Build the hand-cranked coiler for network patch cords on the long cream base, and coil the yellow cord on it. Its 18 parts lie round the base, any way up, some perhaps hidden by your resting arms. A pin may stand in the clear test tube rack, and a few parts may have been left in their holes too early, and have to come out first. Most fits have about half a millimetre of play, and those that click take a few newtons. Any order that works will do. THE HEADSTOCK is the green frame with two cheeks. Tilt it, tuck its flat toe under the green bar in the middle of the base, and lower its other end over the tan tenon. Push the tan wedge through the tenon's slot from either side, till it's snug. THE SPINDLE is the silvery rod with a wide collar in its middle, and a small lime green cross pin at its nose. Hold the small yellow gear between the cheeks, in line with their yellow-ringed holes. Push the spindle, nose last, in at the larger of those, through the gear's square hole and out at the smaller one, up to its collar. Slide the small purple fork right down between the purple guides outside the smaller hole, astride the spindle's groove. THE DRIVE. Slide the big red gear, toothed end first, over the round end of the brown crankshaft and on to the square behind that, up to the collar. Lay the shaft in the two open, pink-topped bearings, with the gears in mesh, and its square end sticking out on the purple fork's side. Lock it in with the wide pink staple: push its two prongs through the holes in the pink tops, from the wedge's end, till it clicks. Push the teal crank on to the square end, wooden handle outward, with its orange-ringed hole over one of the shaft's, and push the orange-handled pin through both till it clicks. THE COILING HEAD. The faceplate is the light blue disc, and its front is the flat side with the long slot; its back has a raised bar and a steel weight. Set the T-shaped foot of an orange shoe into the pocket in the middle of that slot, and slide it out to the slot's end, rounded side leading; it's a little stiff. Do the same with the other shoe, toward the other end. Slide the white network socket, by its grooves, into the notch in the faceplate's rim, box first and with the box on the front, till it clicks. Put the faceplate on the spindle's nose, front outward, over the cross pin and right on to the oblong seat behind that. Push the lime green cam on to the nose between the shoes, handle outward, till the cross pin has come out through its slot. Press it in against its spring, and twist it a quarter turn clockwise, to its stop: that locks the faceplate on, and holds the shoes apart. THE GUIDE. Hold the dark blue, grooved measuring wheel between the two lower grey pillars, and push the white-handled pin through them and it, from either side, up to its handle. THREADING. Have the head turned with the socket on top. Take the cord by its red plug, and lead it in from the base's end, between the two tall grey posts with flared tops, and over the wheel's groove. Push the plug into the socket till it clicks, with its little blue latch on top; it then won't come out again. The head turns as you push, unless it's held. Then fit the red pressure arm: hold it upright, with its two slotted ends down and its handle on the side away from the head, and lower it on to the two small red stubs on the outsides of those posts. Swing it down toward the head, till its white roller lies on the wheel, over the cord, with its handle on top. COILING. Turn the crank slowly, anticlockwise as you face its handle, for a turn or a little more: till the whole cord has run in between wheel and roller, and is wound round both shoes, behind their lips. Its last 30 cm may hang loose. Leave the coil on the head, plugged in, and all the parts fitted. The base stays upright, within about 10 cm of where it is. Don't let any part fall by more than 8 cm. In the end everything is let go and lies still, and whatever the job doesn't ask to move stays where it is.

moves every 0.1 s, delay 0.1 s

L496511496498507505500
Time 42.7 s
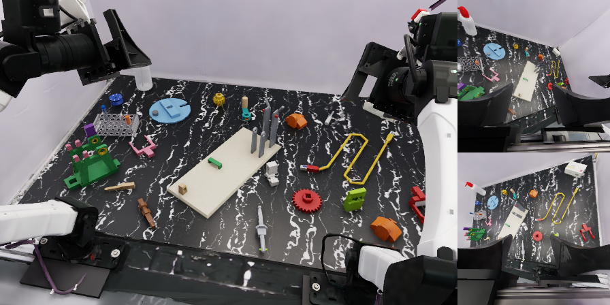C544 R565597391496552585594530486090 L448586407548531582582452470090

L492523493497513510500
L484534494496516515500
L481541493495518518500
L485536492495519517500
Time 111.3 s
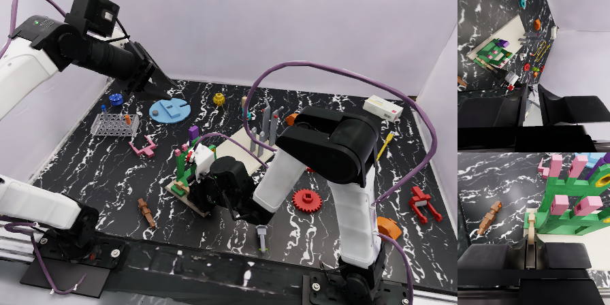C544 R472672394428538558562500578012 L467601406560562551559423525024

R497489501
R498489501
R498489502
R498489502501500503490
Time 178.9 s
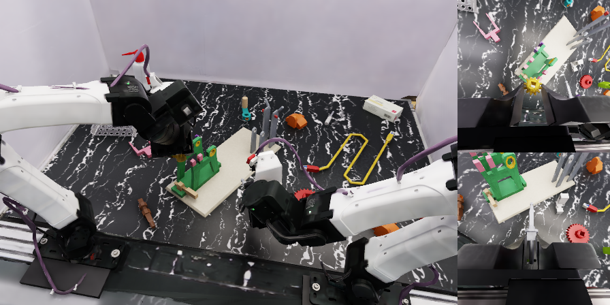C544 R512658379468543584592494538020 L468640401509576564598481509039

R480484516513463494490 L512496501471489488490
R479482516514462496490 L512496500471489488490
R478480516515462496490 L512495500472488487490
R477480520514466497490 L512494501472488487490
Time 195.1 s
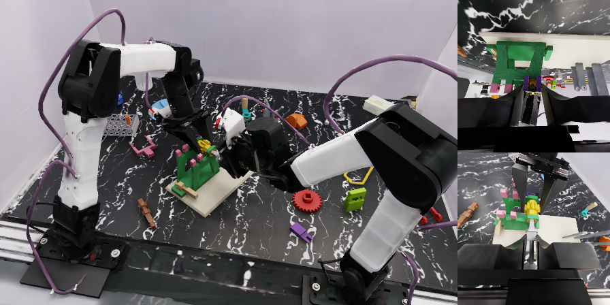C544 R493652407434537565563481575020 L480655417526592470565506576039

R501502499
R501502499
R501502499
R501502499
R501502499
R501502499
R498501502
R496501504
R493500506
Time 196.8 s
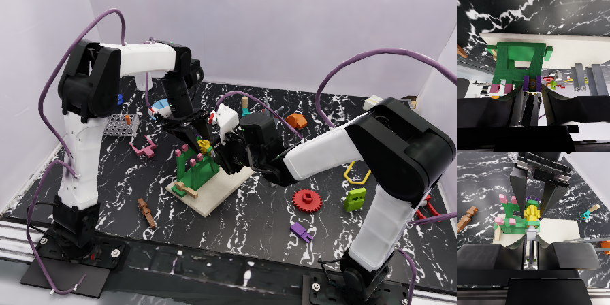C544 R489652410434538565563482575020 L480655417526592470565506576039

R492499505
R493499505
R493499504
R493499504
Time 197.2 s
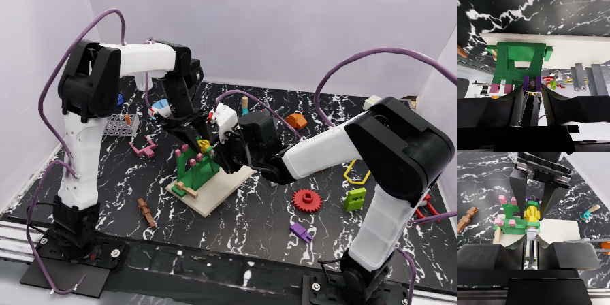C544 R489652410434539565563482575020 L480655417526592470565506576039

R493499504502499502490
R493499504
R493499504
R493499505
R494499505
R493499505
R494499505
R494499505
R493499505
R491493506506499505490
R489487507509499508490
R493493506507499508490
R496500505505499507490
R496502503501500504490
R497505501496500500490
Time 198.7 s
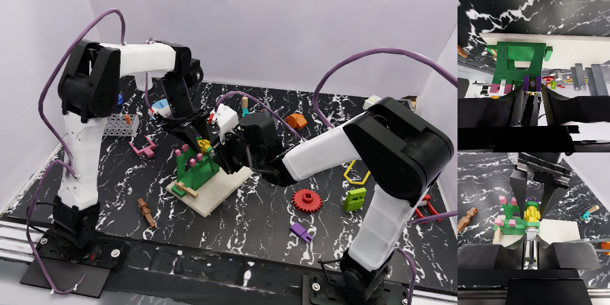C544 R489652410434537565564482575020 L480655417526592470565506576039

R494497504497501498490
R492489507499501498490
R491485507507500501490
R489481507514498505490
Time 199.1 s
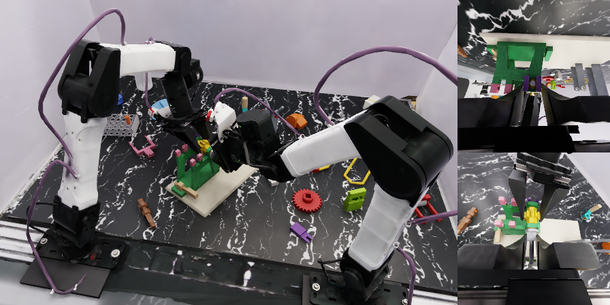C544 R488652410435541564563483575020 L480655417526592470565506576039

R491485506514498507490
R493488505512498507490
R495490504510498507490
R496493504508499507490
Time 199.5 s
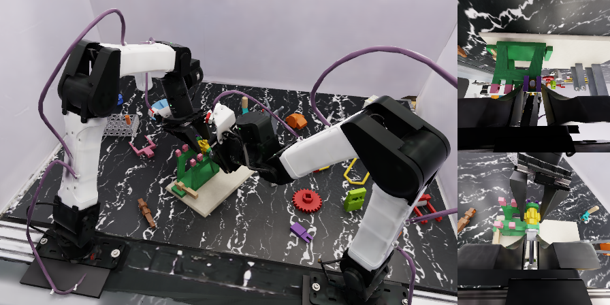C544 R488652410435538566564480575020 L480655417527592470565506576039

R498496503507499506490
R498496503506499506490
R497495503503499503490
R495493502500499501490
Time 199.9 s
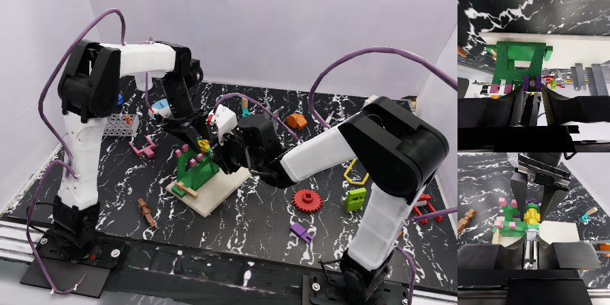C544 R488652410434535566564480574020 L480655417527592470565506576039

R495493502
R495493502
R496494502
R496493502
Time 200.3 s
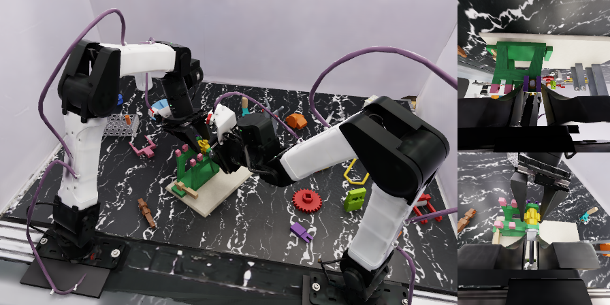C544 R488652410434536566564480575020 L480655417527592470565506576039

R496493502
R496493502
R496493502
R496493502
R496493502
R496493502
R496493502
R496493502
R496493502
R496493502 L500500500500500500514
R496493502502499502490 L500500500500500500508
R496493502 L500500500500500500508
R496494502502499502490 L497501501
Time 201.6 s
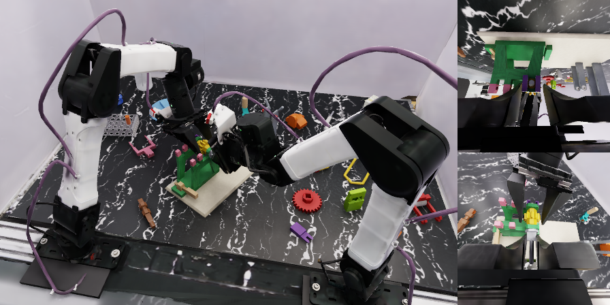C544 R488652411434537566563480575020 L482655416527591470566505575047

R496494502502499502490 L494501502
R496494502502499502490 L494501502
R496494502 L495501502
R496494502 L495501502
R496494502 L495501501
R496494502 L496501501
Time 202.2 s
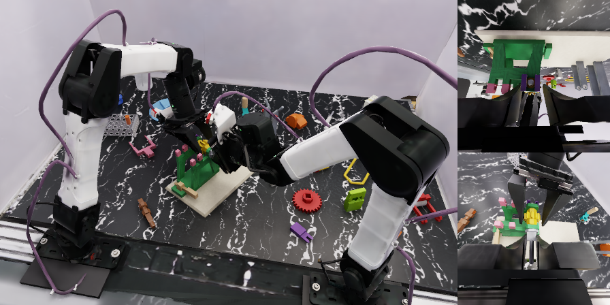C544 R488652411434537566563480575020 L481655417528591470566505575047

R496494502 L497501500
R496494502 L498501499
R497494502 L498501498
R497494502 L498501498
R497494502 L498501499
R497494502 L499501499
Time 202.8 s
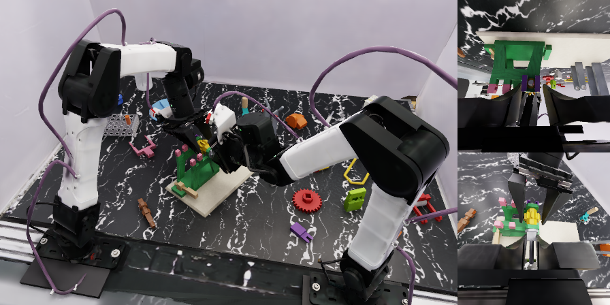C544 R488652411434537566563480575020 L481655417527592470565505576047

R497494502 L499500499
R497495502
R497494502
R497495502
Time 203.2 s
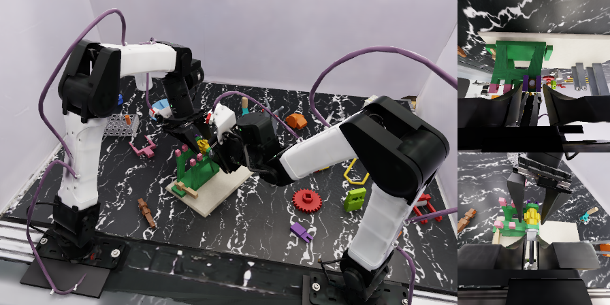C544 R488652411434537566563480575020 L480655417527592470565506576047

R497494502
R498497501501500501522
R500500500500500500522
R500501500500500500521
R506508497498501498500
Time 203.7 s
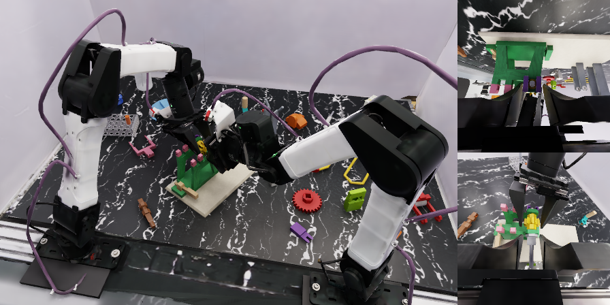C544 R486649412432533566563480575040 L480655417527592470565506576047

R510517495496502495500
R511519494495503494500
R511519495495503494500
R512519495495503494500
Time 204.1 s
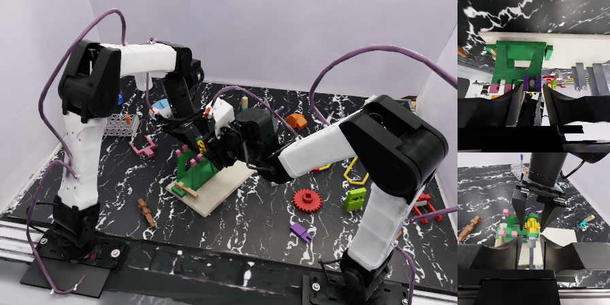C544 R485647412431531565563480576041 L480655417527592470565506576047

R511519495495503494500
R510518494495502495500
R510516495496502496500
R508513496497502497500
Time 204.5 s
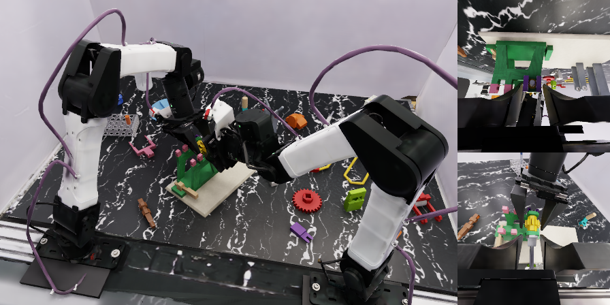C544 R486650411432534565563481576041 L480655417527592470565506576047

R506508497498501498500
R503502499
R500498500
R500497501
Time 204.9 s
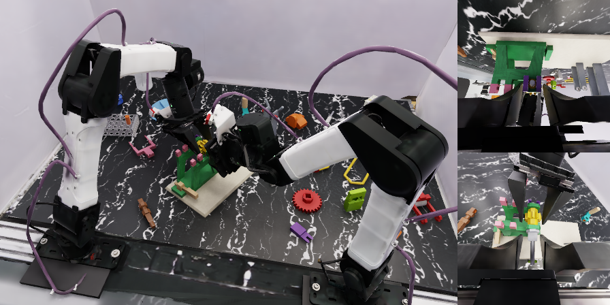C544 R488653410434538565563481575041 L480655417527592470565506576047

R500497501
R500497501
R500497501
R500497501
R499496501
R499496500
R499496500
R510497491498501498500 L495489499498500501500
R522497481496501496500 L490478499497500502500
R522498481495501496500 L490478499497500502500
R527503477491502492500 L492476504
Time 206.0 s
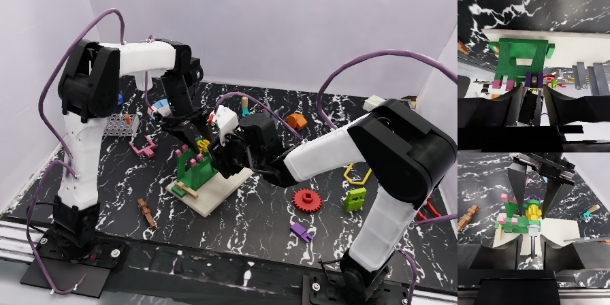C544 R491650406434538565563481576041 L479651417526591469564508576047

R530512475486503488500 L493479505500501500500
R531520475484503487500 L495481506
R536522473481505485500 L497490506
R538526472478506483500 L499497504501501500500
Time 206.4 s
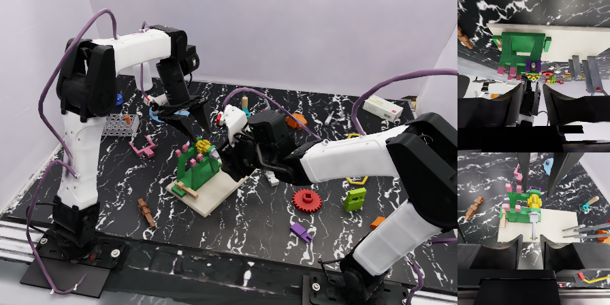C544 R498649400438548562563483576041 L478645419527591470564506576047

R540527470475507481512 L500501503
R540521471475507481512 L500503503
R538514473476507481509 L500503503
R538512473476507482500 L500503503
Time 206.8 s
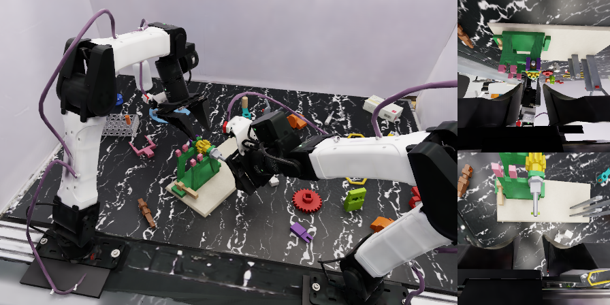C544 R508656392450570552565490576053 L478644419527591470564506576047

R538513471476507481500 L500503503
R539514470475507481500 L500503503
R539515469475507481500 L500503502
R540516469474507480500 L500502502
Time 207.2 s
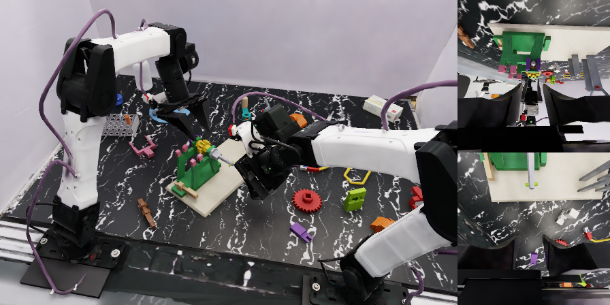C544 R517658386465585539568494573053 L478645419527592470565506576047

R540517468474507480500 L501501502
R538515469475506481500 L501500502
R529510476480504485500 L501500502
R526507478482504486500 L501500502
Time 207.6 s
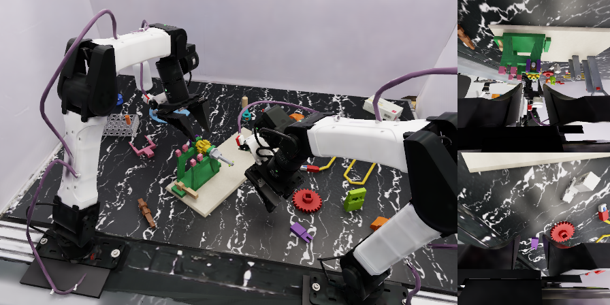C544 R527663379480595523572498570053 L478645419526592469565507576047

R522505481484503488500 L501499502
R521505483485503488500
R520504485486503489500
R516502488489502491500
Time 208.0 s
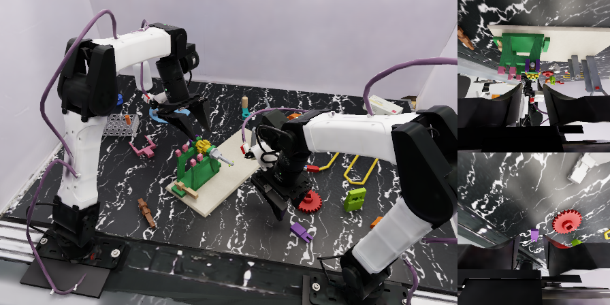C544 R531665375489599512574500568053 L478645420527592470565506576047

R514501490491502492500
R513501491491502492500
R514502492491502492500
R514503492490502492500
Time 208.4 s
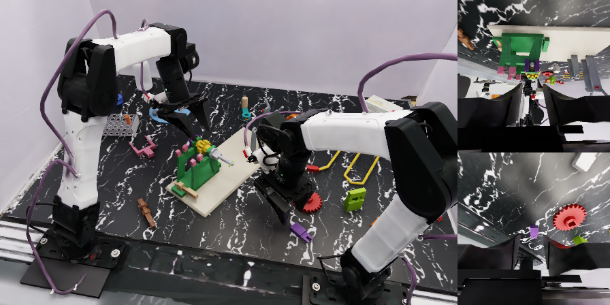C544 R533666374492599508575501566053 L478645420527592470565506576047

R514503492490502492500
R512501493492502493500
R509499494493501494500
R508497495494500495500
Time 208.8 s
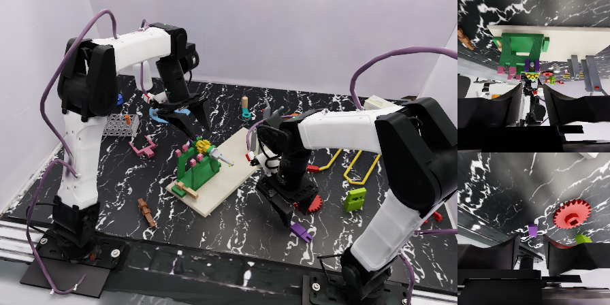C544 R535668373495600504576501565053 L478645420527592470565506576047

R507497495495500495500
R507497495495500495500
R506497495495500496500
R506498495495500496500
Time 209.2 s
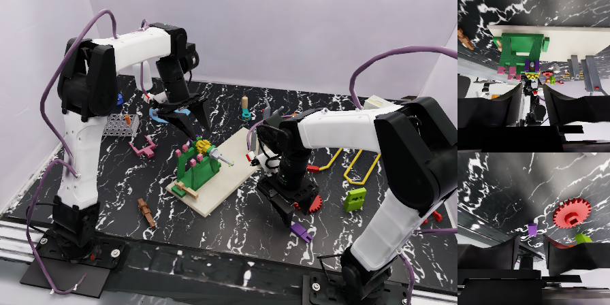C544 R536667373497600502576501565053 L478645420527592470565506576047

R505499496496500497500
R504499496497500498500
R502499498
hold
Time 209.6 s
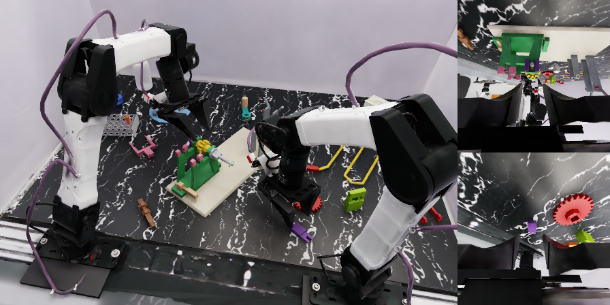C544 R537667372500600499577501564053 L478645420527592470565506576047

hold
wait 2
R497503503505499503500
R494506506508498505500
R494509506511498507500
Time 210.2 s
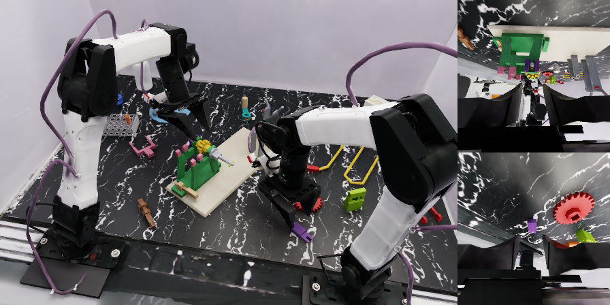C544 R537667372499600499577501564053 L478645420527592470565506576047

R496511502511498507500
R499514500508498505500
R499516499505498503500
R499517500503498502500
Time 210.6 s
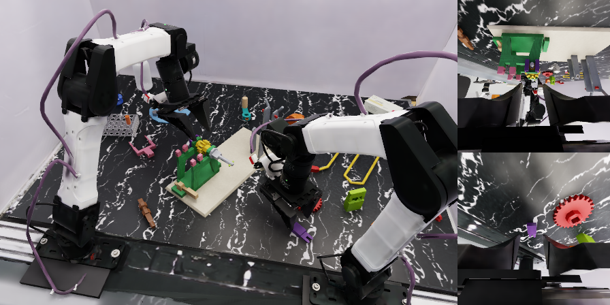C544 R537669372495600506577500564053 L478645420527592470565506576047

R499517499500498500500
R500516498498498498500
R501517496496498497500
R502516496495499497500
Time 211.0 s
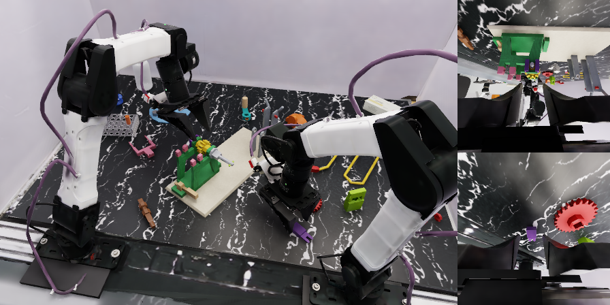C544 R537673372497600504576500565053 L478645420527592470565506576047

R501514497495499497500
R500511498496499498500
R498507499
R496503502
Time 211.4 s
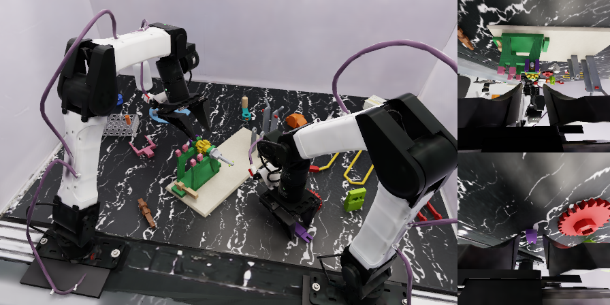C544 R538677370501600498576501564053 L478645420527592470565506576047

R495501504502498501500
R496501504
R496501504
R497501503
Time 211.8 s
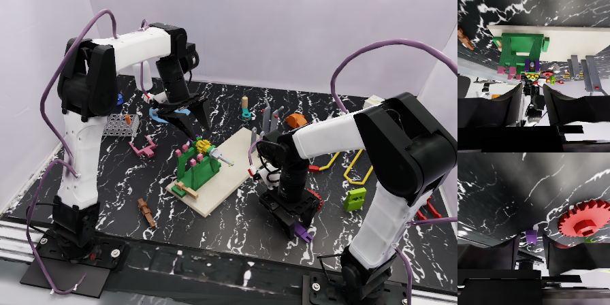C544 R538677371500600498576501564053 L478645420527592470565506576047

R497501501
R498501500
hold
hold
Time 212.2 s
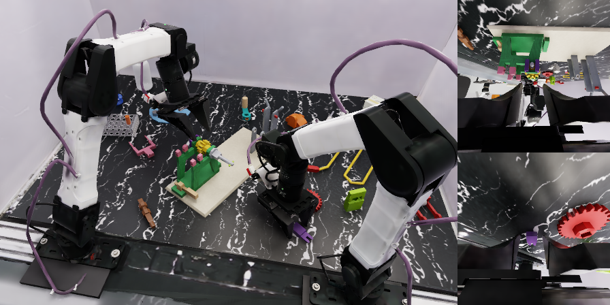C544 R537677371499600500576501565053 L478645420527592470565506576047

hold
hold
R501501499500500500460
R501501499500500500460
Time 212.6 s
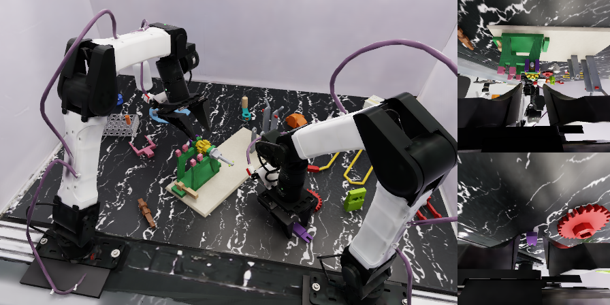C544 R537677371499600500576501566043 L478645420527592470565506576047

R501501499500500500460
R501501498499500500477
R501500498499500500477
R501500498499500500477
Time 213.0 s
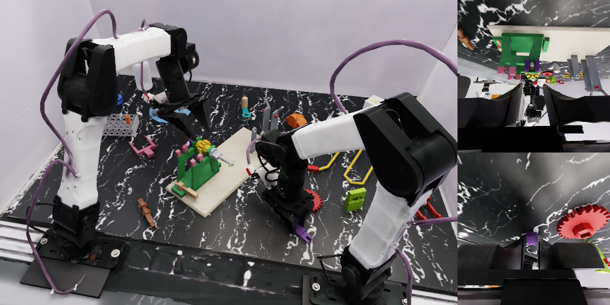C544 R537677371499600500575500566023 L478645420527592470565506576047

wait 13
R505487494498501498490 L497497504505496499500
R509473489495501497490 L494495507511491497500
R509470490495501497490 L494494508513490497500
R500459501500501500490 L489485507517487496500
R493454510503501502490 L489478508521486495500
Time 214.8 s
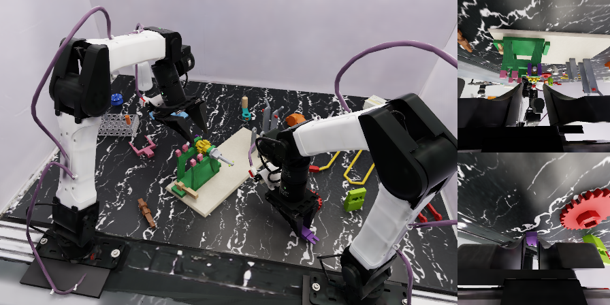C544 R539671368503600494575501566023 L476645420530593478560500580047

R492458512504501503490 L488482506518487496500
R489456515506501504490 L488483506518486497500
R489456514506501505490 L488485508517486497500
R486453517507501506490 L486488505517485497500
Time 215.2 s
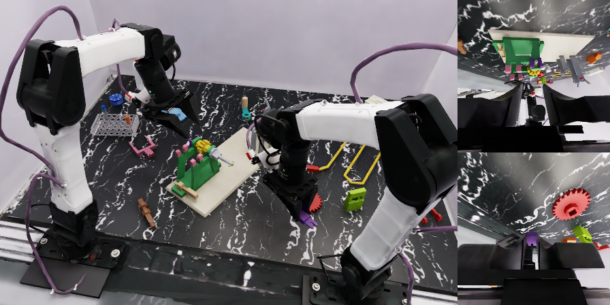C544 R537660372501600498575501566023 L472640419534594495550486585047

R488462514506501506490 L489489506514488497500
R485464516508501508490 L490487507514488497500
R482465518510500509490 L490487507515488497500
R476460524514500512490 L486488505515487497500
